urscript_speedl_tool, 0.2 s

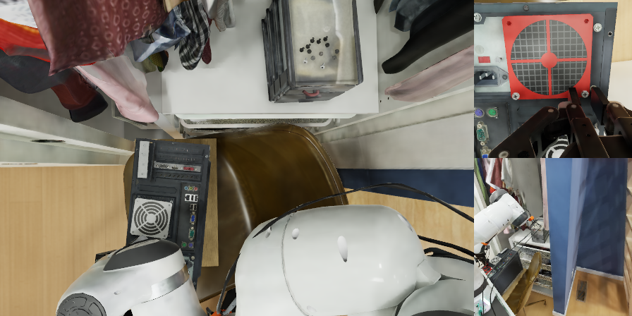R -160 813 -199, 1 100 0, -100 1 10, 21. Camera 731, 8 100 2, 100 -8 0

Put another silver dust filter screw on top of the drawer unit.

speedl(in_tool([0.000, 0.000, 0.000, 0.00, 0.00, 0.00]), a=5)
rq_move(254)
